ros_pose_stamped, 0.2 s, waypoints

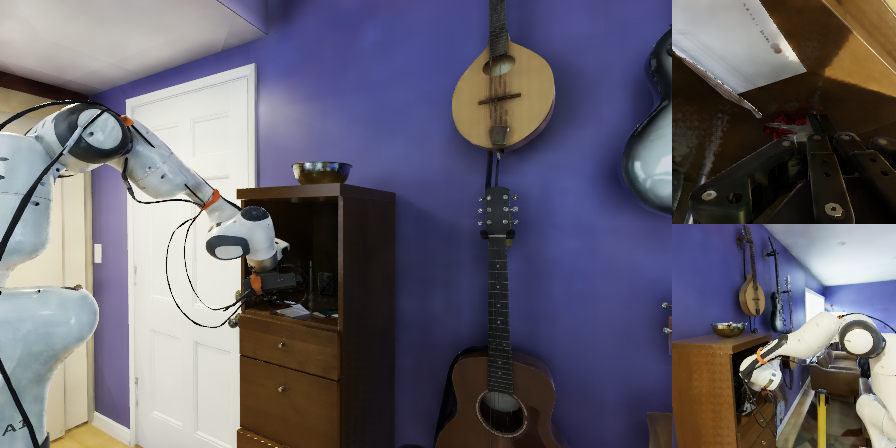R 647 56 25, 50 32 -80, -68 72 -14, 2. Camera -153 -718 287, 84 55 -1, 55 -84 1
pose: {position: {x: 0.6465, y: 0.0558, z: 0.0251}, orientation: {x: -0.371, y: 0.874, z: 0.053, w: 0.310}}
gripper: {position: 0.0022}

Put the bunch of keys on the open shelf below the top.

pose: {position: {x: 0.6488, y: 0.0559, z: 0.0270}, orientation: {x: -0.371, y: 0.873, z: 0.052, w: 0.312}}
gripper: {position: 0.0000}
